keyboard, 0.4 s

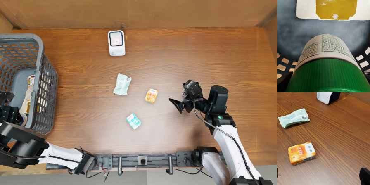R 193 746 256, -64 48 60, 68 0 73, 96. L -515 723 131, 1 100 -2, 100 -1 5, 67. Camera 896, 2 95 32, 100 -2 0

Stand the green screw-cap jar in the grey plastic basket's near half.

L> a2 f52 w1 x5
